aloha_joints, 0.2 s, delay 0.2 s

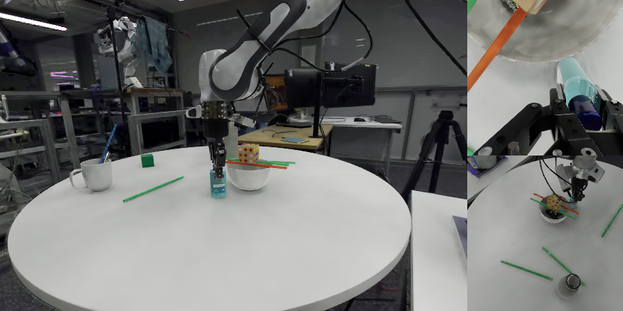R joints -4 33 13 -105 -9 136 -39, 644 90 74, 0 0 -100, -79 61 0, 31. Camera 199 598 299, 58 -77 -24, -80 -60 -2
[-0.071, 0.578, 0.227, -1.825, -0.149, 2.382, -0.682, 0.36]

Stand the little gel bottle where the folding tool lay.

[-0.072, 0.572, 0.225, -1.836, -0.149, 2.387, -0.678, 0.00]
